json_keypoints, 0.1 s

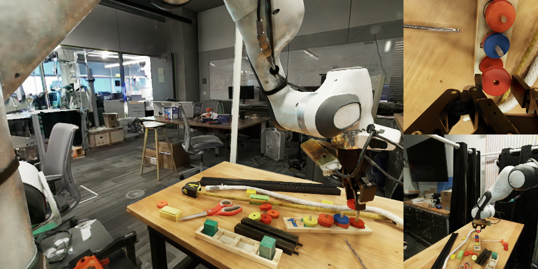R 701 -157 90, 23 -7 -97, 70 70 11, 36. Camera 58 -301 387, 64 74 -20, 76 -65 -2
{"arm": {"points": [674.4, -148.2, 206.1, 681.9, -176.6, 86.5, 720.9, -137.6, 92.6]}}

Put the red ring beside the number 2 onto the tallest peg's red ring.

{"arm": {"points": [680.3, -152.3, 204.9, 704.5, -165.9, 87.7, 718.2, -151.7, 90.6]}}
